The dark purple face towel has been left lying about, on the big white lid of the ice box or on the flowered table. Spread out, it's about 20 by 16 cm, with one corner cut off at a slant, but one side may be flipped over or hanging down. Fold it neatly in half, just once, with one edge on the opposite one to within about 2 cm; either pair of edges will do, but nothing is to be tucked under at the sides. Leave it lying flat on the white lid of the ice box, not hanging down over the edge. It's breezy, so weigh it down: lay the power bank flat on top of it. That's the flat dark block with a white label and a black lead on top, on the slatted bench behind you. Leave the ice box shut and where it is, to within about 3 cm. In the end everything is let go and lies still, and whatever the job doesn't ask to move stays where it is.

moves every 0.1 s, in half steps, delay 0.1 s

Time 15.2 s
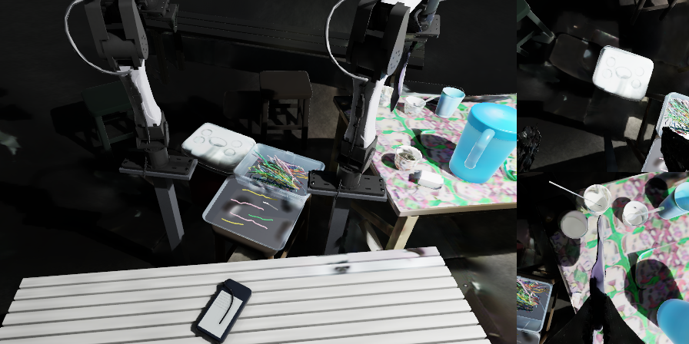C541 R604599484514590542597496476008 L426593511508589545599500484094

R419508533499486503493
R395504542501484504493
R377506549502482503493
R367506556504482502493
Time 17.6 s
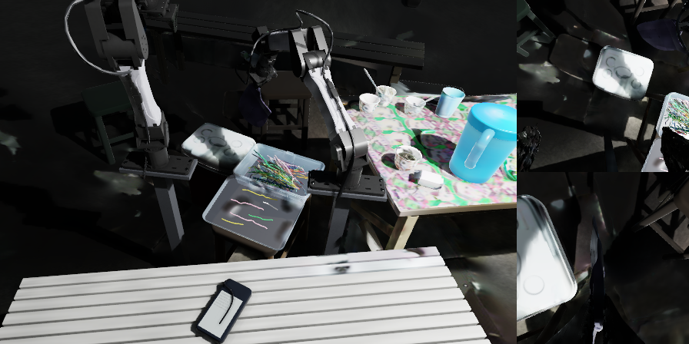C541 R496669563477587542574487567008 L426593511508589545599500484094

R403544534539494486493
R400526512530494494493
R412502480511492502493
R422490459497492507493
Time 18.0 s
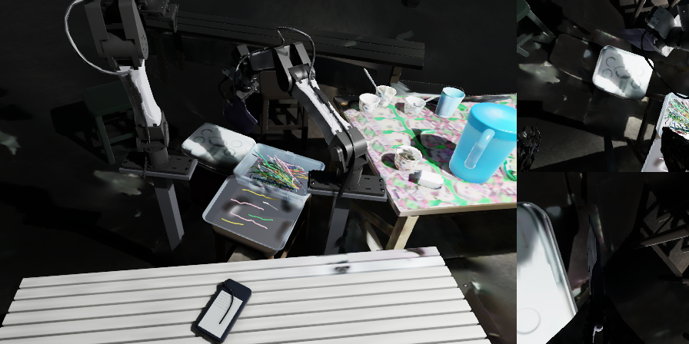C541 R479682563478584550566476571008 L426593511508589545599500484094

R430490443487488506493
R431498426479484505493
R429510413478476500493
R427520402479470495493
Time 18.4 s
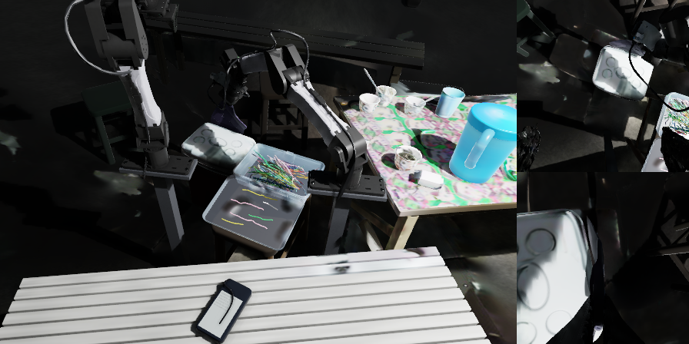C541 R468683554472585544561480577008 L426593511508589545599500484094

R431536402484468487493
R440552403489466481493
R450568411495470475493
R461582420500474468493
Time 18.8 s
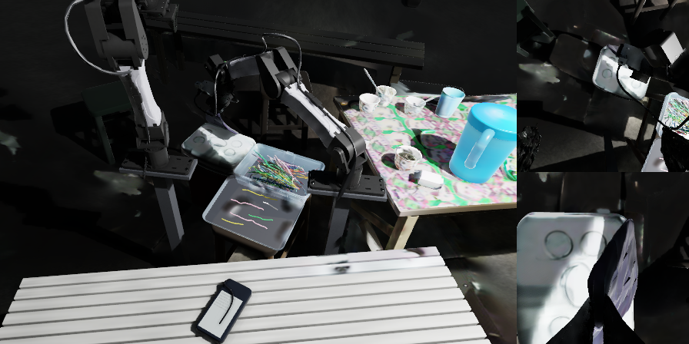C541 R455686541468588535547483587008 L426593511508589545599500484094

R473588431508480466493
R479584444514484464493
R485574460523488466493
R487568473529492468493
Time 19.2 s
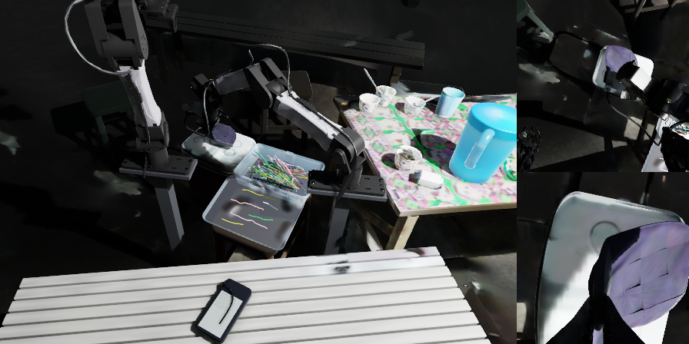C541 R448699528476592532532477592008 L426593511508589545599500484094

R489556488534494472493
R493548497535496474493
R497542502535496477493
R501540504533496478493
